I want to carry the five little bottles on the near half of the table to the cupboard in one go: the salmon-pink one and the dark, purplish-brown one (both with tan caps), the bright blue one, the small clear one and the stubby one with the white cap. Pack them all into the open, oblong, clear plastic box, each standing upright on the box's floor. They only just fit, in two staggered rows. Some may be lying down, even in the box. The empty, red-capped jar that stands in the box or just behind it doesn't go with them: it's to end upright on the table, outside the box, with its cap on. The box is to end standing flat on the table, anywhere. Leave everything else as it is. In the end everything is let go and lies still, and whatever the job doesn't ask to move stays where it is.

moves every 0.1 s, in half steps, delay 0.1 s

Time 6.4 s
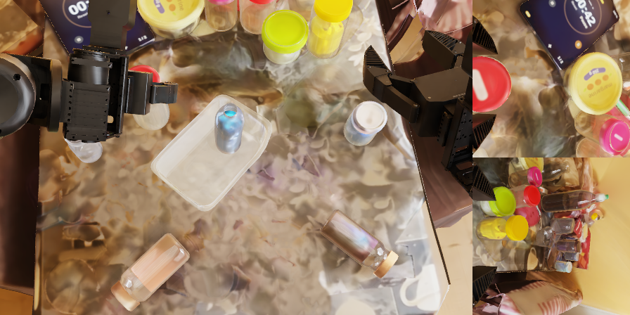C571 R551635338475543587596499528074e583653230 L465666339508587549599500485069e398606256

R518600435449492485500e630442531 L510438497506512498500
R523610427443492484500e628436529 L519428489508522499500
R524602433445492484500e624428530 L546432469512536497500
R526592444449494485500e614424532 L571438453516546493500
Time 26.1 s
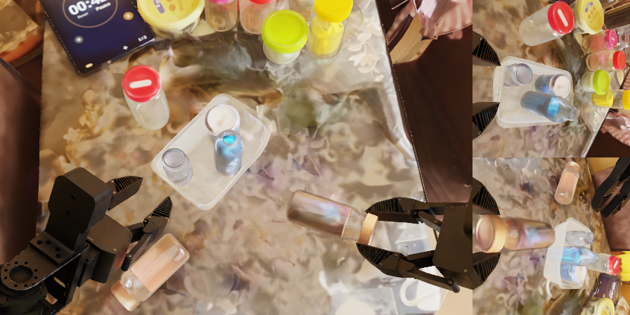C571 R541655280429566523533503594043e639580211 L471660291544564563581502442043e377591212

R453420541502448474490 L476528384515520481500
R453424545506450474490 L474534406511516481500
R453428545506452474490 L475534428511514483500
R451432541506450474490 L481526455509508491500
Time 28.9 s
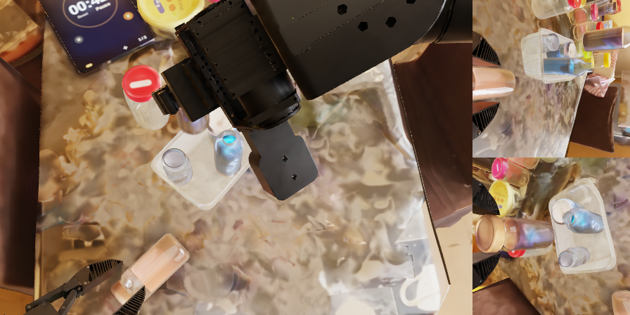C571 R484630320471587541419501442043e583562292 L465666266565542563570500428043e377580199

R498514494
R496502498
hold
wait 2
R500506500 L496506498500500500524
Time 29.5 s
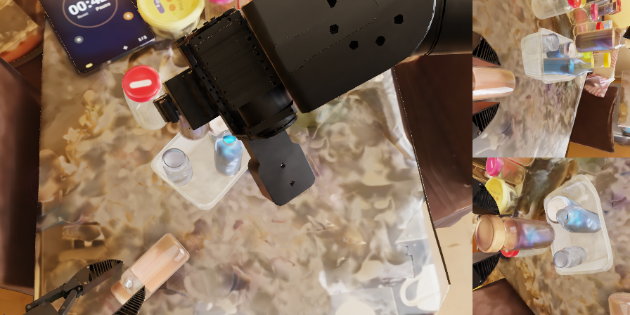C571 R484633319471587540419500441043e583564292 L465666266565542563570500428043e377580199

R500512500 L494512496500500500524
R500522500 L491528489500498500517
R500528498 L487538485500498500506
R502534496 L483550483
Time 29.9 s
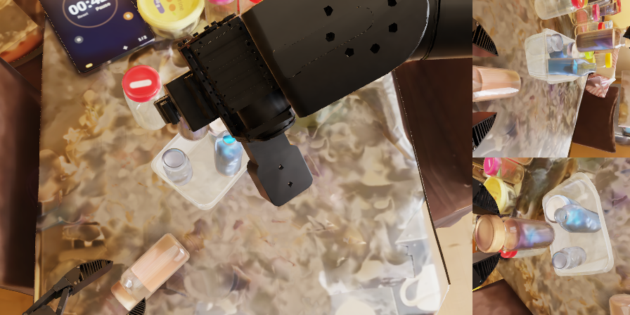C571 R484636320471587541419500442043e583566292 L464670265565542564570501428065e377582199

R502534494 L481552485
R503534492 L485544487
R503534490 L489534489
R503534490 L493524491
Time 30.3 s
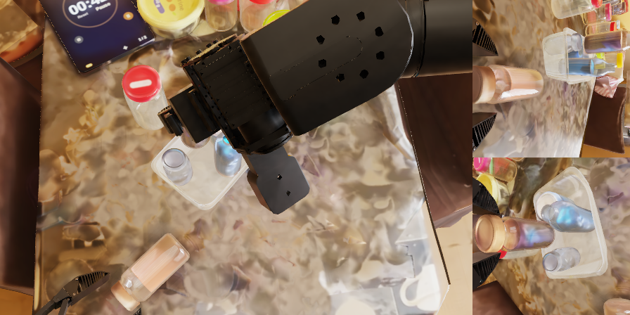C571 R484642319471587541419500441043e583569293 L461679262565542564570500429066e377588201

R503534490 L492518493
R502534494 L496508498
R502534494 L498502498
R500534496
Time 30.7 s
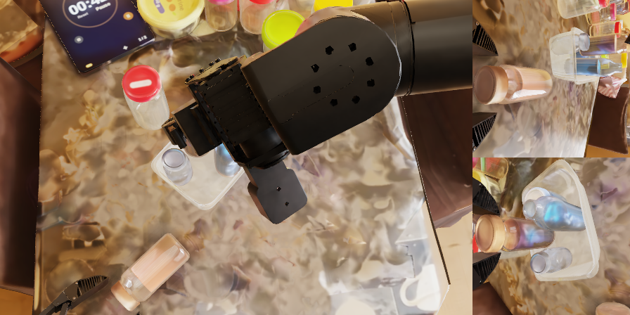C571 R485649318471587541419500442043e583573294 L460682261565542564570500429066e377591201

R498534496
R500534496
R500534498
R498528498
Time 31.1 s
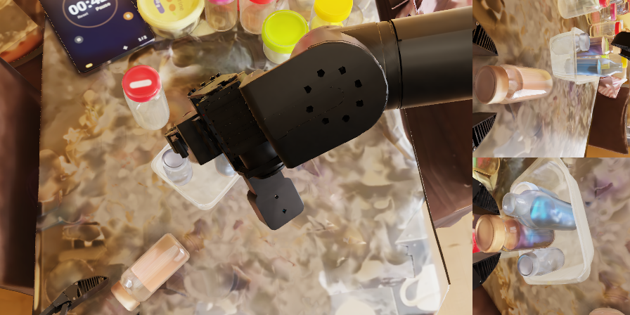C571 R484655318471587540419500441043e582576294 L460682261565542564570500429066e377591201

R498524500
R498516502
R500512500
R500506500e502512500
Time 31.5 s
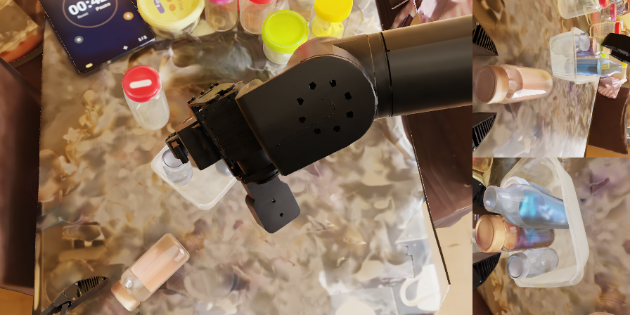C571 R484659318471587540419500441043e581579294 L460682261565542564570500429066e377590201

hold
hold
hold
hold
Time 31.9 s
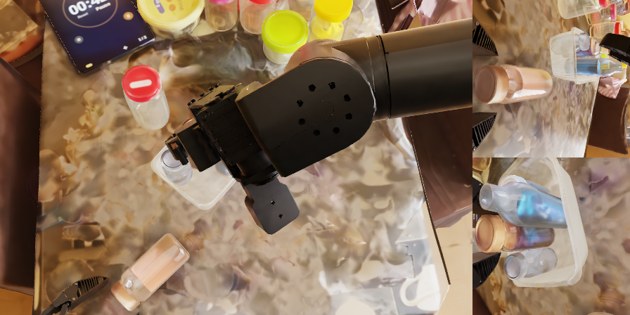C571 R484660318471587540419500441043e581580294 L460682261564542564570500429066e377590201

R502498502500500500514 L500500500500500500460
R500498502500500500507 L500500500500500500460
R500500500500500500505 L500500500500500500460
L500500500500500500460
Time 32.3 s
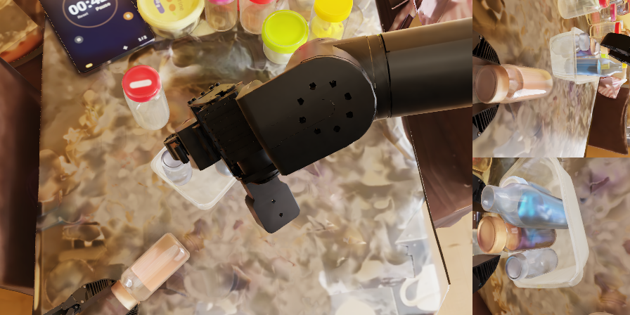C571 R484660318471587540419500441049e582580294 L460682261564542564570500429044e377590201

R500486498 L506482506500500500460
R500472498 L511464511500500500460
R506448502496510498500 L517454519494518506490
R514434503492522495500 L519454521487534513490
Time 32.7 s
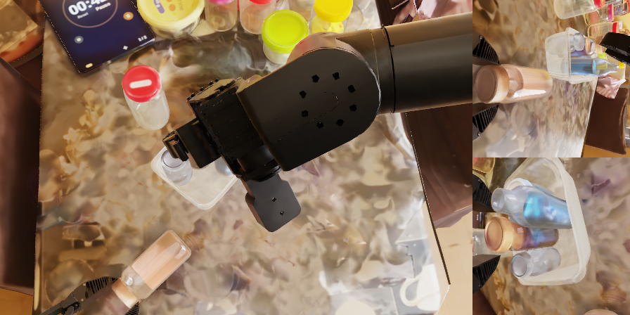C571 R485656317472588539418500443050e582578294 L462678261566545561568499427044e377586200

R526438508488534493500 L514452533491540521490
R536450508485544491500 L518458529490546523490
R547462509482548493500 L518456533492548526490
R554468508480548497500 L518454535496550528490
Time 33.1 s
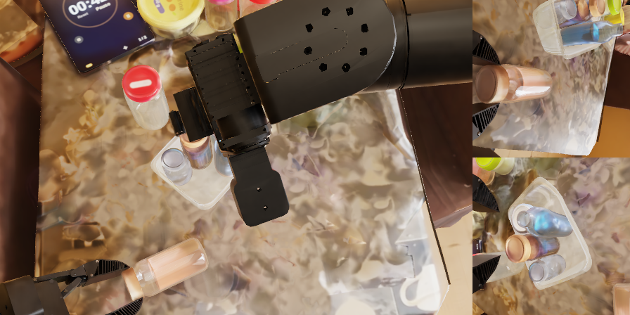C571 R491645318488593535406501467050e583573294 L465672264572561532542497409044e377577200

R562476508478548497500 L521450540498550528490
R564480508480546499500 L523450542500548528490
R567484511480546501500 L525448544504548528490
R570488507478546503500 L525448544506548528490
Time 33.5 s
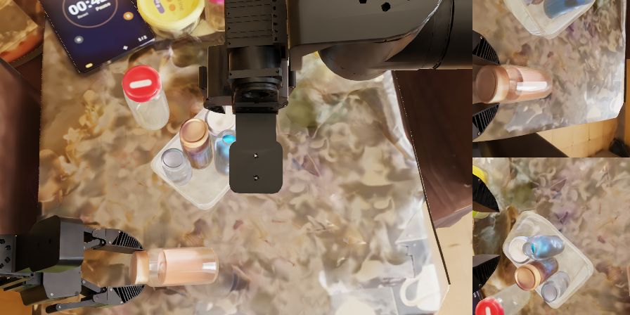C571 R505640319501598522400500502050e589573292 L468664269563578502507498400044e377585209

R568494505480548505500 L527446544508548527490
R568498505480548505500 L527446542510548527490
R560500502480546507500 L527450542512548527490
R554500504481546509500e542496477 L527452540512548525490e553526614
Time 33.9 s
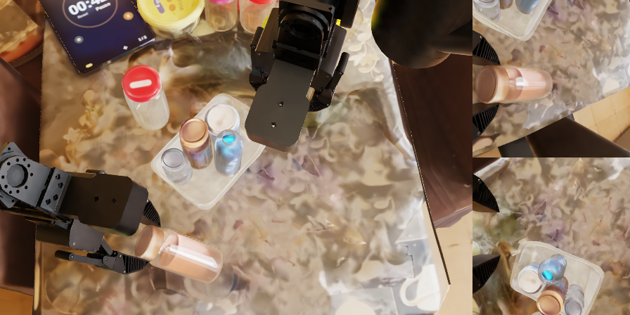C571 R520639321501600503409500541050e600574287 L473653277539591485466500406044e383600234

R542500501483538509500e536492478 L525454540514546525490e551502604
R534500504487530507500 L525456540516546525490
R526500504494520506500 L521458540518548525490
R522500503496514504500 L521458540520548523490
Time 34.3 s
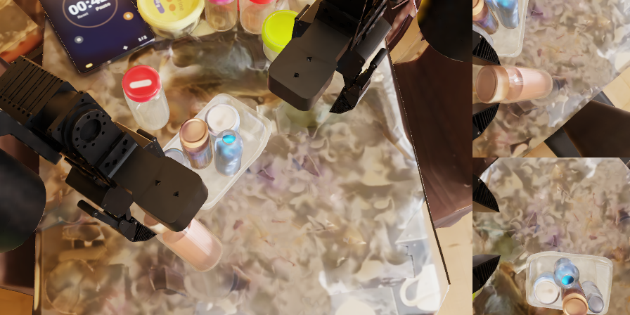C571 R527639321496600495420500559050e606573284 L477646284519597485439500421044e392599251

R510500499498506502500 L521460540523548520490e536434559
L522462538525548518490e533426548
L515462539529546518490
Re498484500 L518466535527548516490
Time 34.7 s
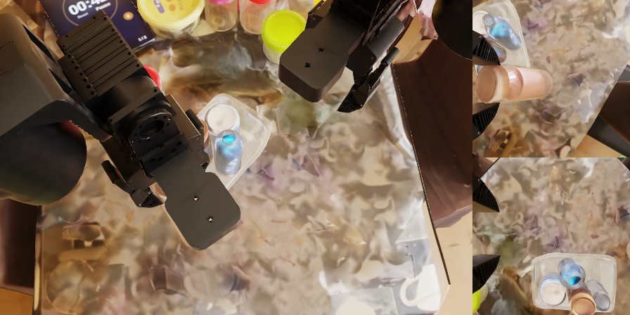C571 R529639321495600494422500563050e608574282 L482638291502600499415501448044e400589263

Re498482500 L518470531527548514490
L516474531529546510490e511438511
L514478527530548506490e498434498
L508478527532548506490
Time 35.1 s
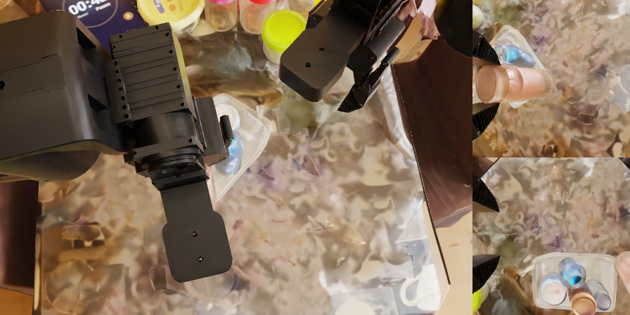C571 R530639321495600494422500563050e608572282 L486633298498598521402501482044e403581267

L509486521528540504490
L509492515524534500490
L507502511516524499490e491484489
L503508508508514501490e494484494
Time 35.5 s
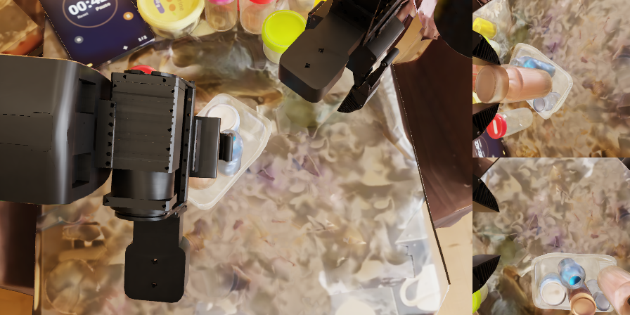C571 R529639321495600494422500563050e608572282 L488631302505592539401501511044e401576265

Re498488500 L500504506504506500490
Re498488500
hold
hold
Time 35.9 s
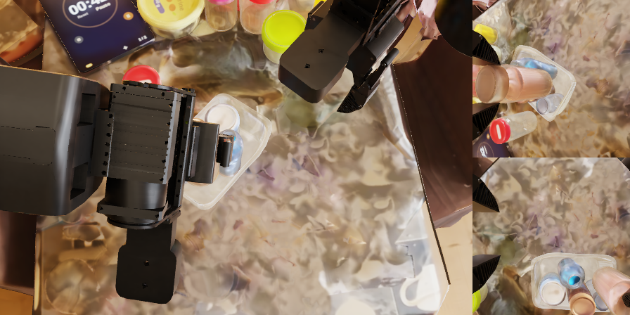C571 R529639321495600494422500563050e608570282 L488632302507591541401500516044e401575264

hold
L500506502
L500514502
L500530500
L500538500
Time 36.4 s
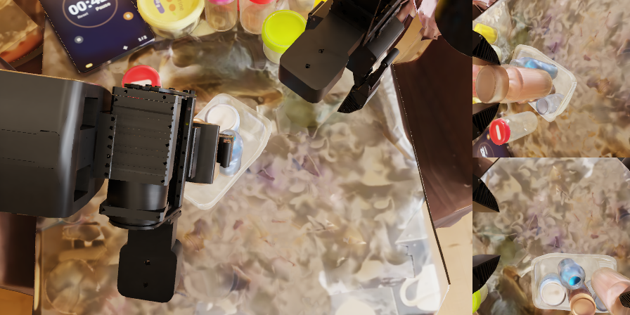C571 R529639321495600494422500563050e608570282 L488634303507591541401500516044e401576264

L498546498
L498546498
L500548500
L500548502
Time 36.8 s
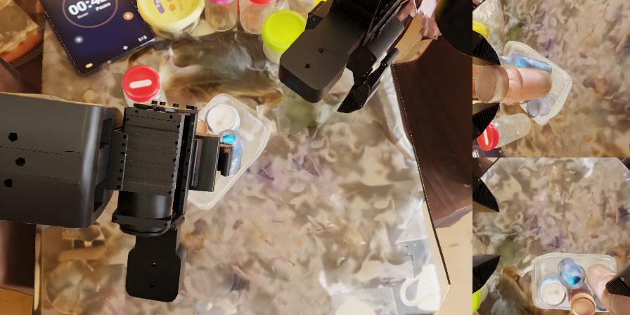C571 R529639321495600494422500563050e608570282 L488642303507591542401500516044e401580264

L502548502
L504546502
L502546502
L500546502
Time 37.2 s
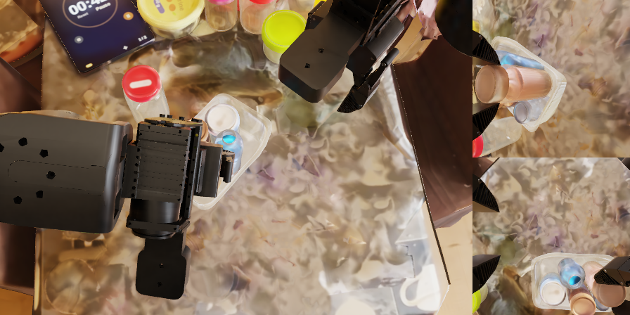C571 R529639321495600494422500563050e608570282 L489651304507591542401500516044e401584265

L500536500
L500528500
L502520500
L502514498
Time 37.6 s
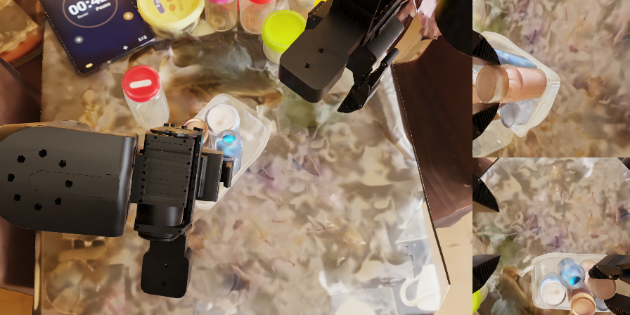C571 R529639321495600494422500563050e608570282 L488658305507591541401500516044e402587265

L502508500
hold
hold
hold
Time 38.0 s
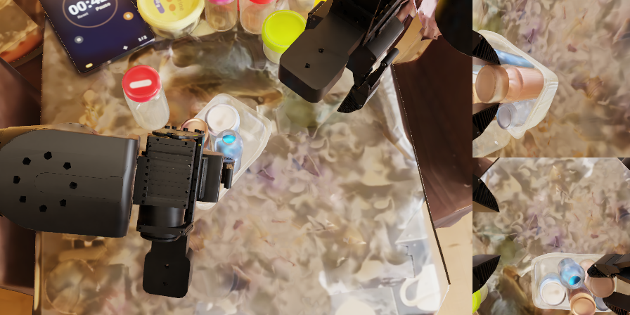C571 R529639321495600494422500563050e608570282 L489659305507591541401500515044e402588265

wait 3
L500500500500500500514
L500500500500500500507
L500500500500500500505
hold
